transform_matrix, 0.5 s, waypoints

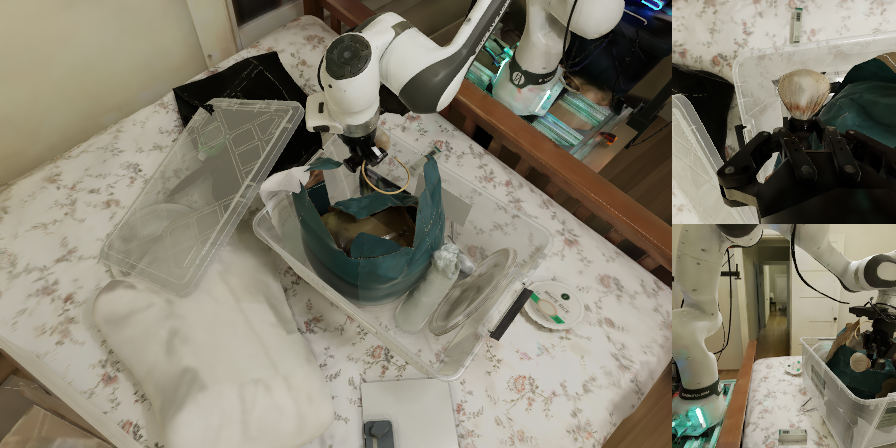R 576 -55 293, -19 -7 -98, -4 100 -6, 37. Camera 1008 339 1123, -30 -33 -89, -74 67 0
matrix: -0.980 -0.044 -0.194 0.576 -0.031 0.997 -0.068 -0.055 0.197 -0.060 -0.979 0.293; gripper: 0.037

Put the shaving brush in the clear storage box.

matrix: -0.985 -0.054 -0.164 0.580 -0.030 0.988 -0.148 -0.063 0.170 -0.141 -0.975 0.083; gripper: 0.000
